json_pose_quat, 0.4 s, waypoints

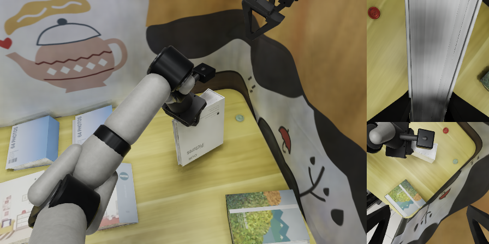R 479 -176 464, 17 17 -97, 70 -72 0, 89. L 513 -59 176, 13 -32 -94, -80 -59 9, 27. Camera 31 66 791, 61 -13 -78, -21 -98 0
{"right": {"position": [0.479, -0.176, 0.464], "rotation": [0.045, -0.920, -0.373, -0.112], "gripper": 0.089}, "left": {"position": [0.513, -0.059, 0.176], "rotation": [0.117, 0.881, -0.439, 0.133], "gripper": 0.027}}

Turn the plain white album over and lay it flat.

{"right": {"rotation": [0.045, -0.920, -0.372, -0.112], "gripper": 0.090}, "left": {"position": [0.499, -0.047, 0.187], "rotation": [0.193, 0.895, -0.389, 0.100], "gripper": 0.022}}
